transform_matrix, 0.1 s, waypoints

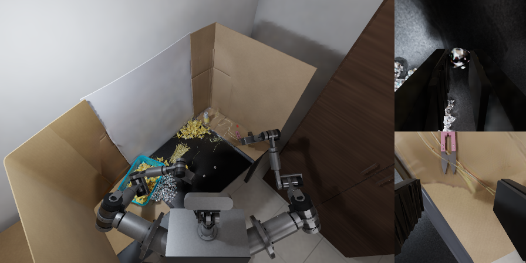R 578 -303 93, 42 9 -90, 21 -98 0, 60. L 311 128 46, 0 0 -100, -50 -87 0, 16. Camera -163 24 1342, 55 2 -83, 1 -100 -1
right matrix: 0.883 0.215 0.417 0.578 0.196 -0.977 0.089 -0.303 0.427 0.003 -0.904 0.093; gripper: 0.060
left matrix: 0.868 -0.496 0.001 0.311 -0.496 -0.868 -0.001 0.128 0.001 0.001 -1.000 0.046; gripper: 0.016

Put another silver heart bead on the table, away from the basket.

right matrix: 0.877 0.218 0.429 0.578 0.200 -0.976 0.086 -0.303 0.437 0.010 -0.899 0.093
left matrix: 0.867 -0.498 0.000 0.291 -0.498 -0.867 -0.004 0.080 0.002 0.004 -1.000 0.026; gripper: 0.000
